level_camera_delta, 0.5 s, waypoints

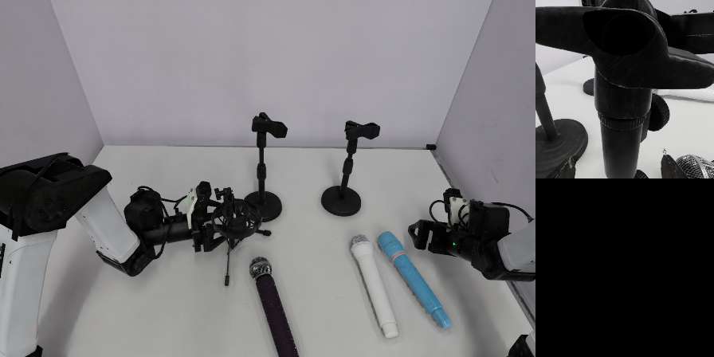R 400 641 551, -13 59 80, -98 -19 -1, 96. L -80 574 530, 95 7 30, 30 -1 -95, 66. Camera 680, 0 65 76, 100 -1 0

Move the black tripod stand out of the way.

R500500500 L500500500499500499460
